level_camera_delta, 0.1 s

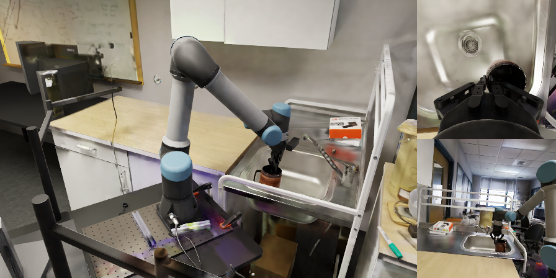R 301 720 1178, -1 100 0, -56 0 -83, 9. Camera 748, 0 44 90, 100 0 0

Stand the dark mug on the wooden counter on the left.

R502475500500500499491
